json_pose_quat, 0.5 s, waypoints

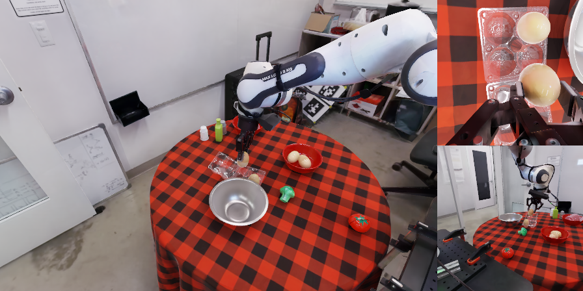R 735 -9 115, -9 29 -95, -29 91 31, 43. Camera 305 489 699, 58 -52 -63, -68 -73 -4
{"arm": {"position": [0.735, -0.009, 0.115], "rotation": [0.024, 0.151, -0.976, -0.154], "gripper": 0.043}}

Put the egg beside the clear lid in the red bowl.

{"arm": {"position": [0.649, -0.137, 0.130], "rotation": [0.010, 0.416, -0.906, -0.069], "gripper": 0.003}}
